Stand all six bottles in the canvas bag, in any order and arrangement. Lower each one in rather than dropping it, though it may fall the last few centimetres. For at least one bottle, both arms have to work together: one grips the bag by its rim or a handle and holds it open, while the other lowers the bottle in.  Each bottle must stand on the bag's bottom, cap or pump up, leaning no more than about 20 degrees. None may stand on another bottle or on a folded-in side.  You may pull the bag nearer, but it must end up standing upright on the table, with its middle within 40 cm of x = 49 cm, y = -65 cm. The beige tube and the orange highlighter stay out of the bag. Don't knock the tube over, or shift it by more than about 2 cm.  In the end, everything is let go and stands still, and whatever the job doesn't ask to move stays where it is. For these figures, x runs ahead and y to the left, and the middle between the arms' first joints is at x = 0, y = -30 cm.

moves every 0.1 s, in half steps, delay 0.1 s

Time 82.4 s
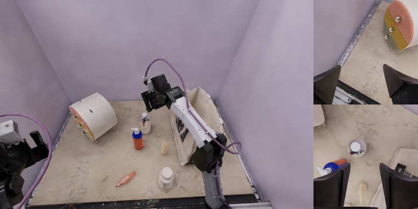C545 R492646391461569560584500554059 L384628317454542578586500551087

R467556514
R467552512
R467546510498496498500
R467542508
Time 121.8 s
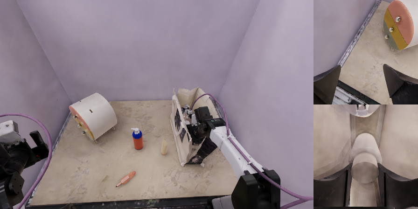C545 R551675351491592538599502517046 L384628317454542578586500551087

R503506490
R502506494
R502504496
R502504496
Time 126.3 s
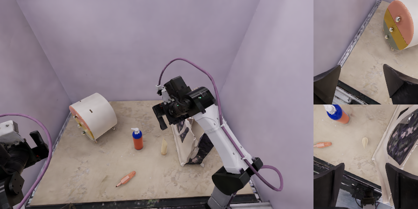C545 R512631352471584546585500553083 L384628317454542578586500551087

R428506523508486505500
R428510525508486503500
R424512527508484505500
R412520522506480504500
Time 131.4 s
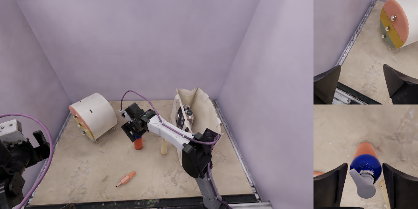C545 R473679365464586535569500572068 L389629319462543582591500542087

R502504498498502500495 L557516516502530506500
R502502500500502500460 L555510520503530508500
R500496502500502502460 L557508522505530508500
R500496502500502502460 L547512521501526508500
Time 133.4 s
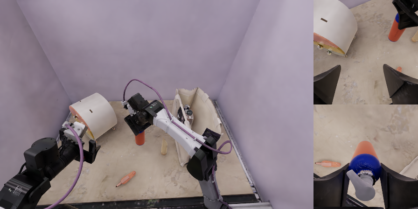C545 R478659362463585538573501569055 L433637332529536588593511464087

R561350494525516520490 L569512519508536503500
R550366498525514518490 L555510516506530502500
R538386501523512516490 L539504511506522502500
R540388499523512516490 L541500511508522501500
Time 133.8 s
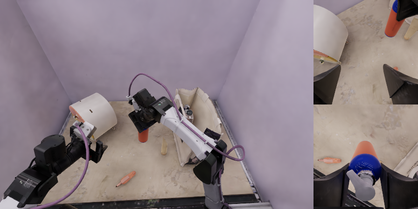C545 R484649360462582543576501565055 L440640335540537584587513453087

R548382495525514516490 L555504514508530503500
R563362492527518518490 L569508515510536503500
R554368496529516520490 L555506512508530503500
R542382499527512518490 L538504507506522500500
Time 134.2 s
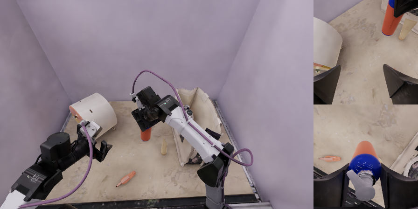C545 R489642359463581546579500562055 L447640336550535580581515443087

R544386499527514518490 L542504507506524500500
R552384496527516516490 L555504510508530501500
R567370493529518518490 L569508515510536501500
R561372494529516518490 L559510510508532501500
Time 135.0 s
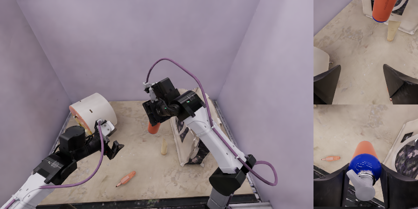C545 R501626355463573557584500554055 L461645341566535566565516426087

R569380491531518518490 L564498509510534499495
R571380489531520516490 L570492507512536497495
R581378488533520516490 L580494510512540497500
R569388489531518516490 L566486509512534497500
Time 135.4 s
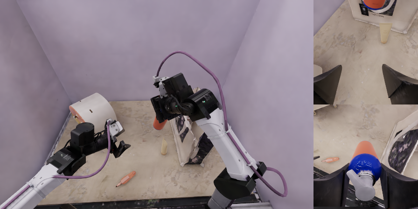C545 R509617354465569563587500549055 L469649343575536556554517418082

R577390488531520516490 L570474509517534493494
R583392486531520514490 L578468510519536491494
R593390487531522514490 L593474513519540493500
R577402488529518512490 L576478509514534495500
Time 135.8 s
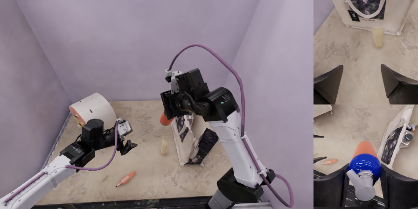C545 R518609353468564570591500542055 L479650346582533546542519411077

R583410484529518510490 L578478510514532495494
R588420482527518510490 L582474508515530493494
R599422485526518508490 L599474511515534491500
R581428488526514508490 L582482506511528493500
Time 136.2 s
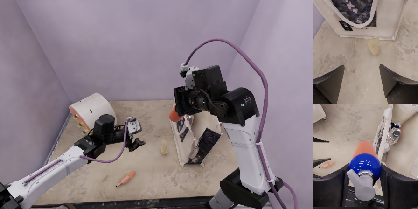C545 R531603352474561575595501531055 L490651348588532536530521407072

R575436485524510506490 L580484506510524495495
R571444485522508504490 L582478506510520495495
R579448486522508504490 L594474507513522493500
R571450489522508502490 L580478506511518493500
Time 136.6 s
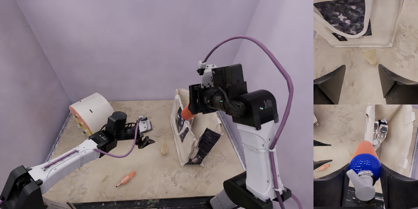C545 R543601352481560578597502522055 L502651350591530528521522405067

R555454488520502499490 L566484505506512494494
R539458491520498499490 L556482504506508496494
R532462494518498501490 L556476504506506494495
R532460496520498499490 L550478504506504496500
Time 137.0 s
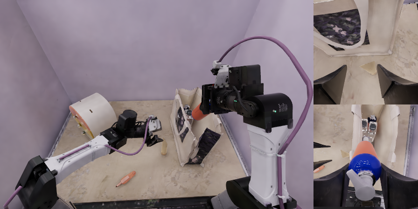C545 R552601351485560578598502517055 L511651351593529523517523404061

R527458494520498499490 L540484505
R521458493520496499490 L534486506
R517460493520496499490 L528488506
R515458493522496500490 L528488504
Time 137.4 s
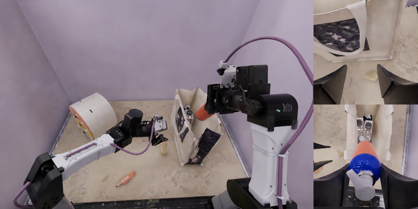C545 R556601351487561578599502515055 L515651352593529523516525404061

R515458493522496498490 L528488504
R514456495522498498490 L528486502
R512454497524496498490 L522488502
R506454498522496498490 L516488501
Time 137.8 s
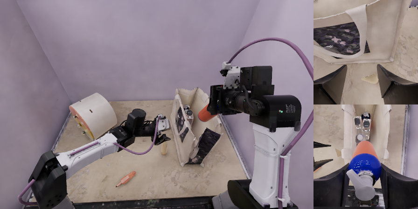C545 R558602350488561578599502514055 L518651352593529523516525405061

R502454498522496498490 L512488501
R500454498524496498490 L510488501
R500454500524496498490 L510488499
R500454500524496498490 L510488499
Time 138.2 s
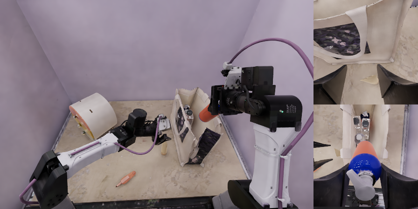C545 R559602350488562578599502514055 L519651353593529524516526405061

R500454502522496500490 L510490499
R500462506520496499490 L506494498
R499472510514498499490
R501482510510500501490
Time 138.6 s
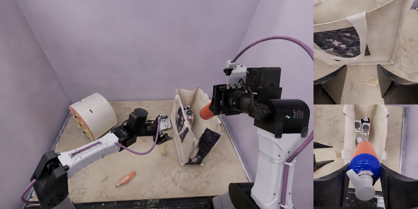C545 R558597349486555582599500516055 L520649352593528523516525405061

R502492506
R500496502
hold
hold
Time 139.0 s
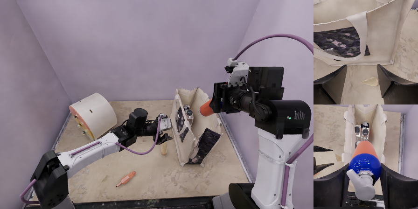C545 R559596350486553584599500516055 L520649352593528523516525405061

hold
L530500506
L559500510
L559500510
L558506508
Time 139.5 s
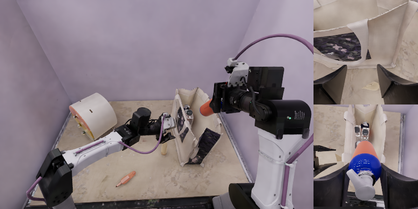C545 R559596350486553584599500516055 L527649354594527523515526405061

L551504512498500502500
L553498516
L551502512
L534512504496498506500
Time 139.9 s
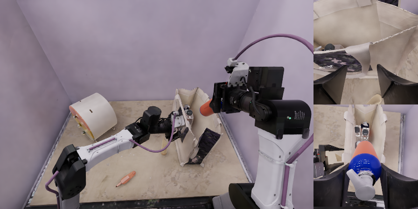C545 R559596350486553584599500516055 L537648356594525522515527405061

L522512502494498506500
L508510501496498506495
L500508500496498504495
L496508498496500504494
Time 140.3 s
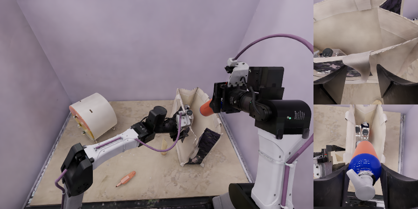C545 R559596350486553584599500516055 L540649357594526523516527405057

L496508498496500504494
L496508496496500504494
L496508496496500504494
L496506498
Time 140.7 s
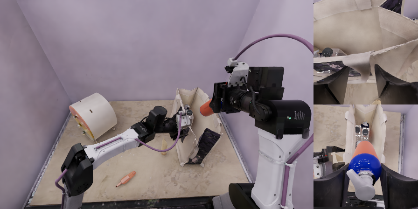C545 R559596350486553584599500516055 L539649356594527523516526405050

L498504498
hold
hold
hold
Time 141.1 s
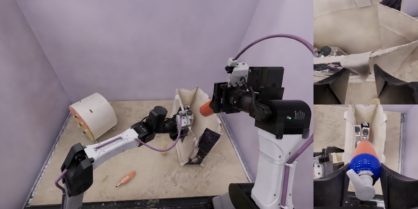C545 R559596350486553584599500516055 L539650356593528523516525404048

L500498500500500500495
L500498500502500500495
L500498500502500500494
L500500500502500500494
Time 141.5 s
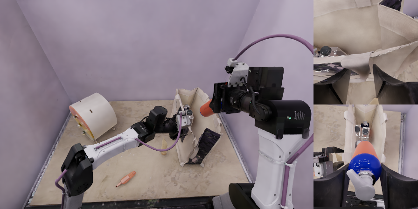C545 R559596350486553584599500516055 L539650356593528523516525404043

L500500500500500500495
L500500500502500500494
L500500500502500500494
L500500500502500500494
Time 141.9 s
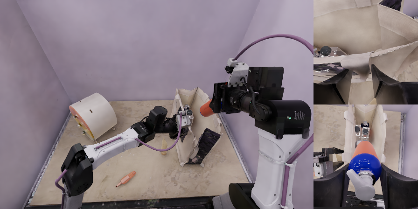C545 R559596350486553584599500516055 L539650356593528523516525404035

L500500500500500500494
L500500500500500500494
L500500500500500500494
L500500500500500500494
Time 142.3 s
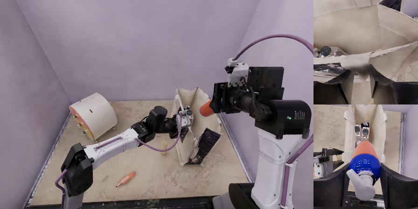C545 R559596350486553584599500516055 L539650356593528523516525404027

L500500500500500500494
L500500500500500500494
L500500500500502500494
L500500500500502500495
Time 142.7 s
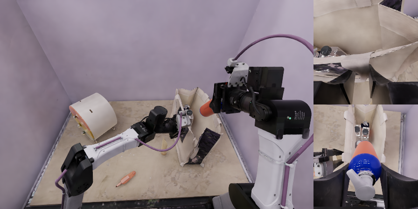C545 R559596350486553584599500516055 L539650356593528523516525405024

L500500500500502500507
L490500497
L480500497
L476500496
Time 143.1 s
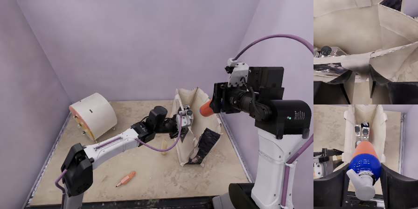C545 R559596350486553584599500516055 L539650356593528523516525405024

L470500494
L469500490
L465500489
L469500490
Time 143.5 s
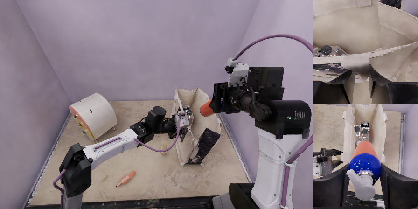C545 R559596350486553584599500516055 L538650356593528523516526405024

L467498490
L467498490
L471498490
L474496492
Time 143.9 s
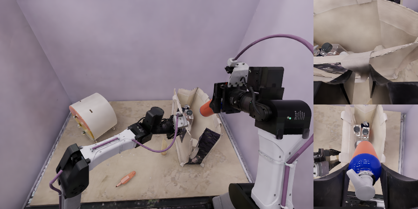C545 R559596350486553584599500516055 L535650356593528523516526405024

L478496492
L480496493
L480496493
L480496493
L482496493
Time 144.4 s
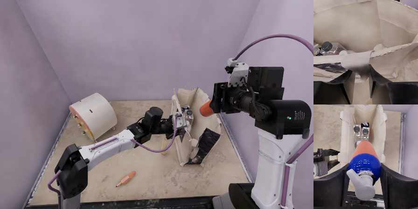C545 R559596350486553584599500516055 L534650355593528523516525405024

L490494493
L494492496
L498492496
L500492496
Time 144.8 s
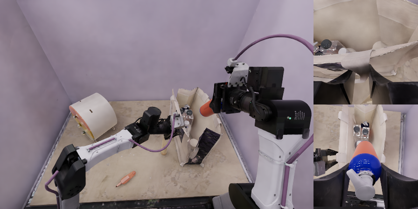C545 R559596350486553584599500516055 L533651355593529522515525404024

L500492496
L502492498
L502492498
L502492498
L502492498
L502492498
L502492498
L502492498
L502492500
L502492500
L502492500
L502492500
L502494500
L500494502
R497526518488500497490 L500494502
R493550536476500494490 L500494502
R494550534478500494490 L502494500
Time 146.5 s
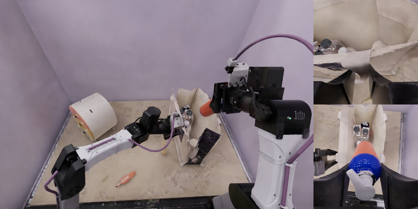C545 R558596351487554583599500516055 L532651355593529522515525404024

R495574542468500494490 L502494500
R499590536464500493490 L502494500
R502592532465500491490 L500494502
R500608534461500491490 L500494502
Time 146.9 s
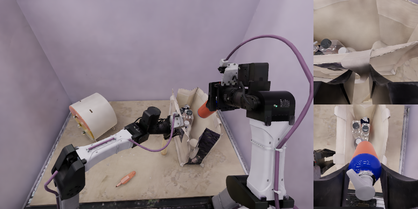C545 R558604356487563576599500516055 L532651355593529522515525404024

R501612536459500489490 L502494502
R502606534463500489490 L502494500
R502606534467500490490 L502494500
R502608530471498490490 L502494502
